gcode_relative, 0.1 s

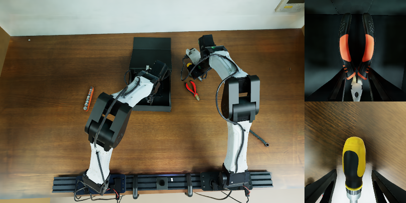R 506 -182 15, 20 13 -97, 54 -84 0, 57. L 401 38 26, 26 -1 -97, -4 -100 0, 38. Camera 23 35 914, 35 0 -94, -3 -100 -1

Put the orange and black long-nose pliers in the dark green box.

T1 G91 G1 X0.0 Y0.0 Z0.0 A0.0 B0.0 C0.0 S56.7
T2 G91 G1 X-0.1 Y0.1 Z0.4 A0.0 B0.0 C0.0 S0.0
